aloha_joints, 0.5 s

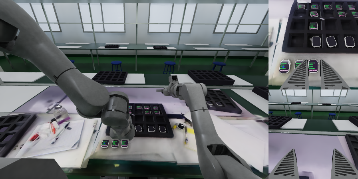R joints -65 -2 -1 -105 0 -65 2, 500 -221 112, 86 2 -51, 4 -100 2, 119. L joints -31 29 140 -147 -156 -33 57, 122 70 44, 38 -1 -93, -1 -100 1, 39. Base. Camera -240 24 553, 86 0 -51, 0 -100 1
[-0.542, 0.504, 2.444, -2.573, -2.727, -0.572, 1.001, 0.33, -1.129, -0.028, -0.024, -1.832, 0.000, -1.140, 0.028, 0.99, 0.000, 0.000, 0.000]

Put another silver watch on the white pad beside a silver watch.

[-0.870, 0.704, 2.706, -2.636, -2.711, -0.335, 0.873, 0.32, -0.921, -0.299, -0.202, -1.764, 0.764, -1.381, -0.376, 0.61, 0.000, 0.000, 0.000]
